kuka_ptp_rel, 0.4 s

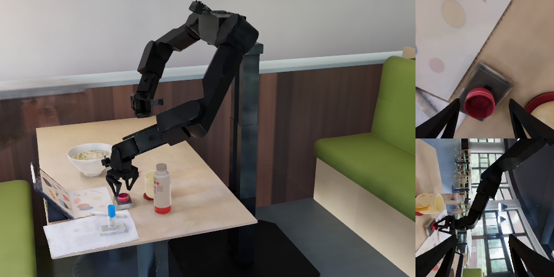R joints -41 51 99 -84 29 -50 -48, 399 -131 267, -9 99 10, 1 -10 99, 65. L joints 40 -26 -62 53 39 -29 -56, 573 208 52, 5 -9 -99, -82 -57 1, 62. Torso joints 0. Base. Camera 792 1915 879, -29 -89 -34, -95 31 0

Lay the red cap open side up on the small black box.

R: GRIP(65.0)
L: PTP_REL {A1 0.08, A2 -4.40, A3 2.65, A4 10.96, A5 4.90, A6 2.21, A7 -9.16}
L: GRIP(63.4)
SET_base({forward 0.0, left 0.0, turn_left -0.05})
